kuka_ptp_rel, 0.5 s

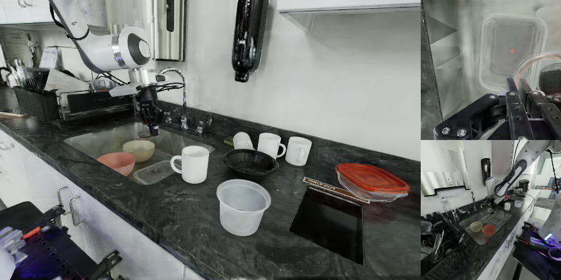R joints 5 10 9 -129 -20 135 30, 520 88 224, 2 -23 -97, 5 97 -23, 7. Camera 16 -461 490, 80 48 -36, 54 -84 8

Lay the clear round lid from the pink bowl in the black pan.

PTP_REL {A1 -2.61, A2 -1.02, A3 -2.63, A4 2.39, A5 0.44, A6 -2.40, A7 -6.07}
GRIP(0.0)
